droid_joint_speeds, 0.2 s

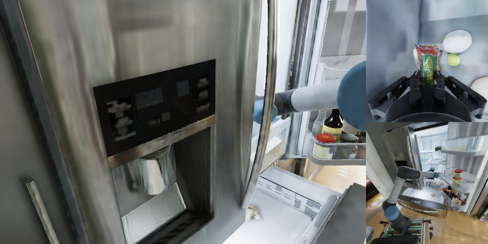R joints -203 -45 70 -118 -72 -26, 788 -106 74, 17 27 -95, 9 -96 -26, 42. Camera 276 540 617, 66 -61 -43, -69 -72 -5

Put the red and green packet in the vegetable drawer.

[-0.01, 0.00, 0.01, 0.00, 0.02, 0.00, 0.29]
